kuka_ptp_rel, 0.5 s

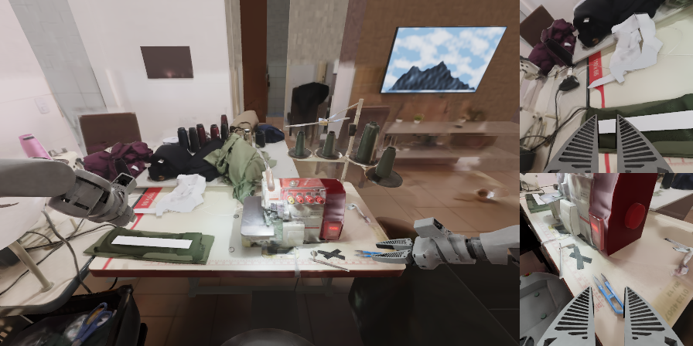R joints -72 -67 -13 -72 36 0 57, 372 -383 39, 48 59 -65, 78 -63 1, 54. L joints -63 82 158 -116 -94 33 42, 424 483 157, 60 31 -73, -8 -89 -44, 29. Base. Camera -117 26 645, 86 0 -51, 0 -100 -1

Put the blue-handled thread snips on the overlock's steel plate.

R: PTP_REL {A1 0.49, A2 0.78, A3 -0.21, A4 0.51, A5 0.20, A6 -0.15, A7 -0.05}
R: GRIP(66.3)
L: GRIP(29.8)
